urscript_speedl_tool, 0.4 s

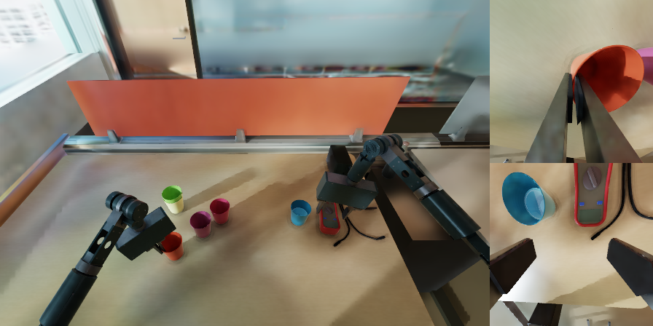R 286 653 473, -13 99 3, 97 13 -18, 80. L -286 726 381, 11 99 8, 77 -14 63, 3. Base. Camera 809, -1 67 74, 100 1 0

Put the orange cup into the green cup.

speedl(in_tool([0.000, 0.000, 0.000, 0.00, 0.00, 0.00]), a=5) # right
rq_move(0) # right
speedl(in_tool([-0.001, -0.006, -0.016, 0.04, 0.00, 0.01]), a=5) # left
rq_move(255) # left
set_base([0.000, 0.000, 0.000])
